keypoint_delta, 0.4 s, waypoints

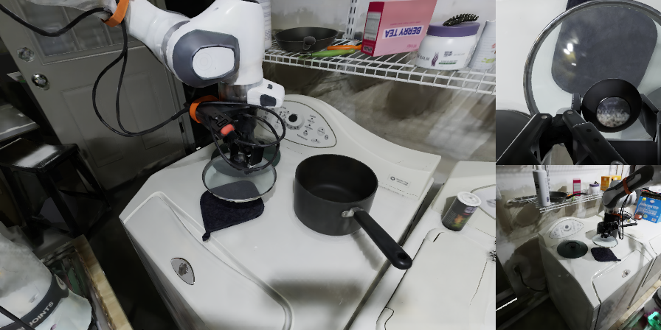R -39 363 510, -7 100 5, -59 -9 80, 55. Camera 500, -4 58 81, 100 6 0

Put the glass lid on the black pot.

R554423489486495522534506459
